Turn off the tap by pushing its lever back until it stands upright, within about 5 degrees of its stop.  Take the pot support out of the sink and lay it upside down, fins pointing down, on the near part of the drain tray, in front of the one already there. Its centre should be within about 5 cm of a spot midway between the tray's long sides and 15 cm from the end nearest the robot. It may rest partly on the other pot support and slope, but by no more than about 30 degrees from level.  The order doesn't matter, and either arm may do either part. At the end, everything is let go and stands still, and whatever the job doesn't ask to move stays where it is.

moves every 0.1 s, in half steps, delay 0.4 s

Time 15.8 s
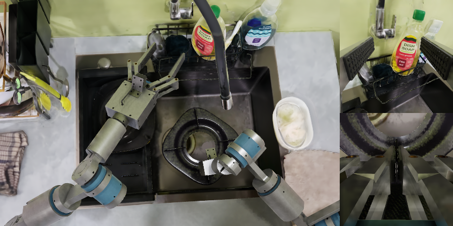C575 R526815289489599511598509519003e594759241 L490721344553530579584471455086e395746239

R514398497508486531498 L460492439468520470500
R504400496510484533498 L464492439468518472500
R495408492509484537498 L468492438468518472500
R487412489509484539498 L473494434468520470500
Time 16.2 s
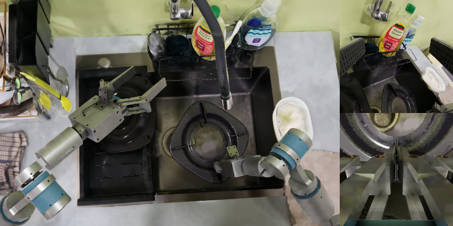C575 R530795289471595514593524527003e604758241 L481720331568534565571446454091e381745235

R473418484511482539498 L477492434468518468500
R463430479511482541498 L481494434468518470500
R457438479511482543498 L483498433466520470500
R453444479511480541498 L485496433466520468500
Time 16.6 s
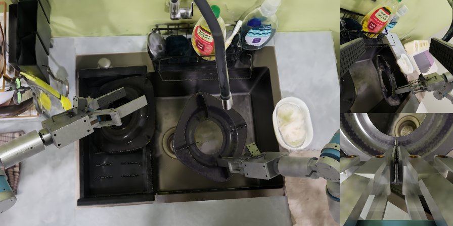C575 R529774288445582515579546540003e612759238 L475717317584529546549423460091e370745228

R449454478509480541498 L487496433468518470500
R443460480509482541498 L489496433468518470500
R437470480511482543498 L490498443474516474500
R435476481511480543498 L491498453477514478500
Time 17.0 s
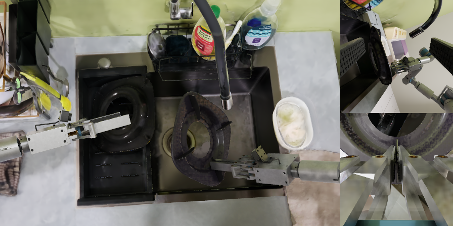C575 R520760283421560511555563555003e613765228 L471716303595518527524406476091e366748221

R443482484506484534498 L494498470485510485500
R451484489506488528498 L497498482491504491500
R466490492505492520498 L499500492
R480494495503494514498
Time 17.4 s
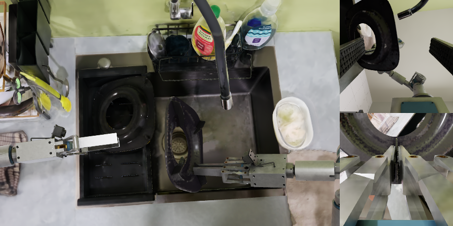C575 R507753279405531502524570567003e608770218 L468716290599503513504400495091e367753215

R490496497502496506498
hold
hold
hold
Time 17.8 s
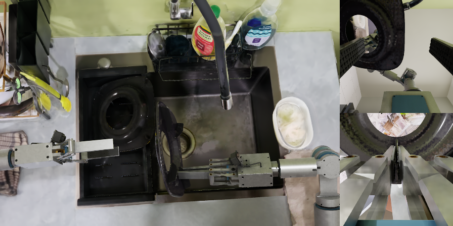C575 R499751277401515496508570571003e601772213 L467717289599500511500400500091e368755212

hold
L520504499
L540508499498502498500
L566510499
L584510500498502498500
L574504501
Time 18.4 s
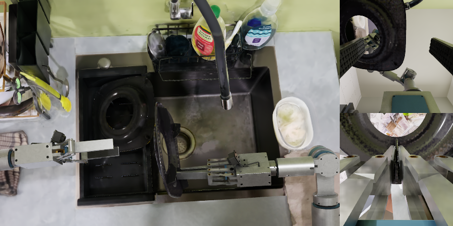C575 R499751277401515496507570571003e601772213 L469717288599500511500400500091e370755213

L560500504
L544498503
L530498502
L518500501
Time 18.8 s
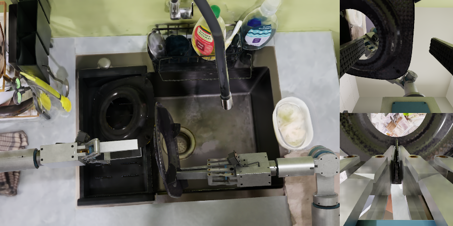C575 R499751277401515496507570571003e600772213 L485719288600499509499400502091e376758215

L510500501
L506500500
hold
hold
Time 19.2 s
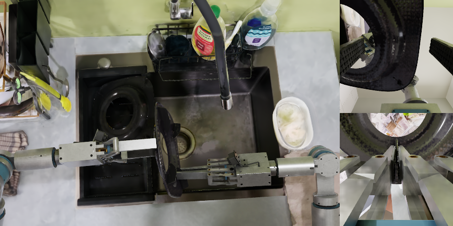C575 R499751277401515496507570571003e600772213 L491719289600499509499400501091e380759217

hold
L500500500500500500460
L500500500500500500460
L500500500500500500460
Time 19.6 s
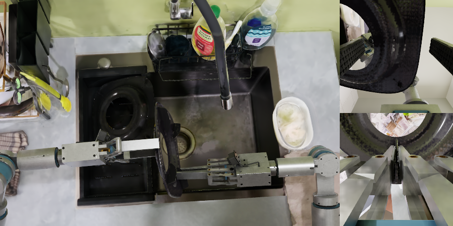C575 R499751277401515496507570571003e600772213 L492719289600499509499400501091e380759217

L500500500500500500460
L500500500500500500460
L500500500500500500460
hold
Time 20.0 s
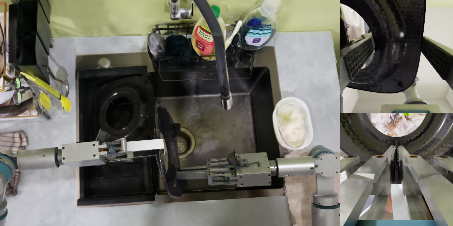C575 R499751277401515496507570571003e600772213 L492719289600499510499400501069e380759217

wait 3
R502500500500500500537
R504500500500500500537
R518498501500500500528 L496498500502502506490
R534496502500500500508 L494496498503504512490
R554494502 L492496495509506521490
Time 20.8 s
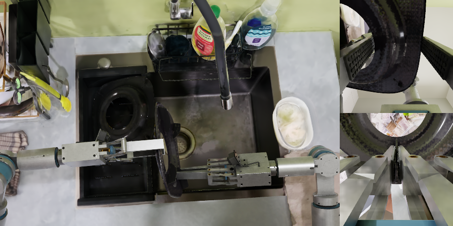C575 R499750277401514496507570571020e601772214 L492720289600499509499400502069e380758218

R568492503 L490498495512508529490
R566494505 L484500493515512537490
R560494502 L483500491517514543490
R542496501 L483504491519514545490
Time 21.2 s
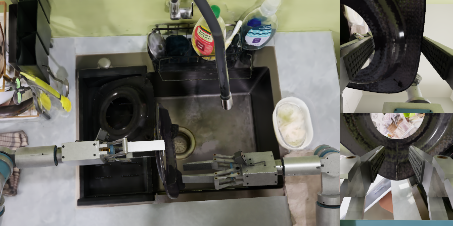C575 R505748278401514496506569572037e604772214 L491719288600508506508400499069e377753223

R528498502 L481506491519514545490
R514500501 L481512491519512545490
L481514491519512543490
L481522491517514543490
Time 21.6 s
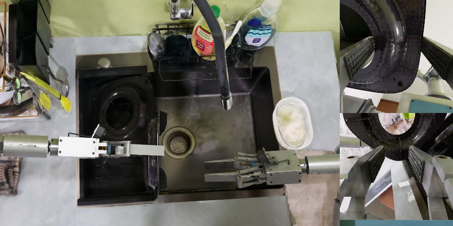C575 R518746279401514496507569572037e610771215 L488721286592538499538409485069e372736237

L481526491517514543490
L479534490517514545490
L478538492519514545490e556452536
L478544494519514543490e566470533
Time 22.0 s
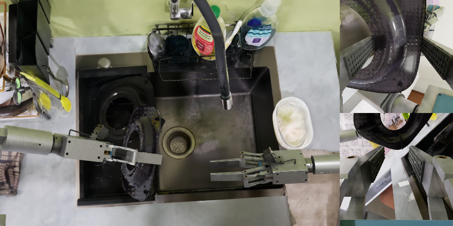C575 R519746279401514496507569572037e611771215 L483725283574567497563429469069e373717248

L480548495517514543490
L478554494517514543490
L476558496517514543490e575504519
L474566498515514543490e583528514
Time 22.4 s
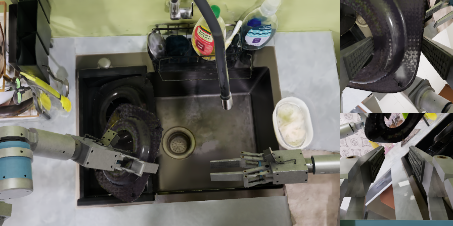C575 R519746279401514496507569572037e611771215 L478734281547588501579458455069e383705256

L476572496515514541490
L476586496513510537490
L478596498512510533490e551568492
L486590499509508521490e543590483
